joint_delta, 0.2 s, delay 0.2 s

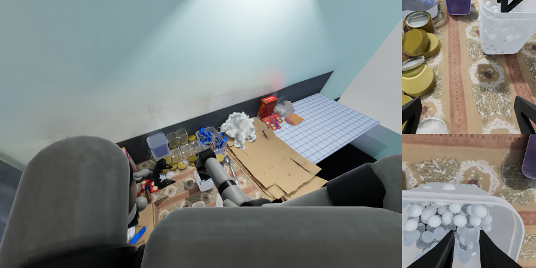R joints 10 -21 -22 -74 -29 72 -1, 444 29 80, 16 -2 -99, 42 -90 9, 24. L joints -5 13 26 -40 -27 -44 -79, 449 227 90, 27 -81 -52, -95 -31 0, 89. Torso joints 440. Base. Camera 67 59 804, 69 1 -72, 0 -100 -1

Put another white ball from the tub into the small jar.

R498494509516497483503496 L500500500500500500500501 B500500500
